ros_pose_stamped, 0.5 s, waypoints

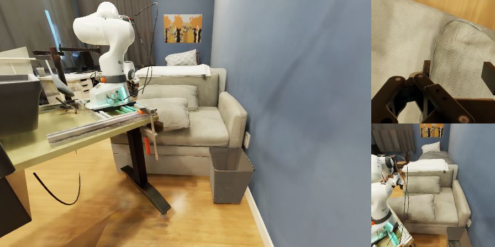R 411 590 653, 22 31 -93, 53 76 38, 67. Camera -335 -829 991, 67 63 -40, 68 -73 0
pose: {position: {x: 0.4106, y: 0.5895, z: 0.6530}, orientation: {x: 0.294, y: 0.936, z: 0.182, w: 0.058}}
gripper: {position: 0.0665}

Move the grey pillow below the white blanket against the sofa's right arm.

pose: {position: {x: 0.4173, y: 0.6705, z: 0.5918}, orientation: {x: 0.266, y: 0.930, z: 0.244, w: 0.069}}
gripper: {position: 0.0658}
